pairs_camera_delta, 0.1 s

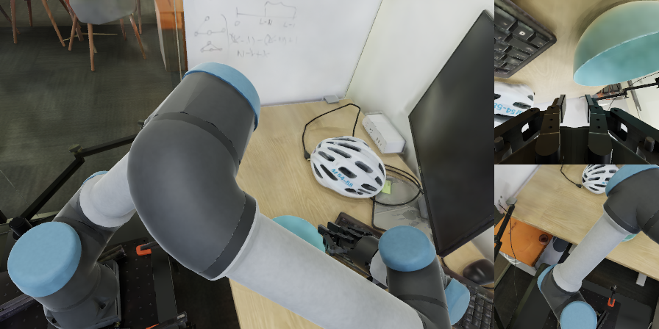R 206 164 731, -47 -24 85, -88 13 -45, 26. Camera 740, 8 -68 -73

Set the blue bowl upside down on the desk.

position x=+0 y=+4 z=+5 grip=-1
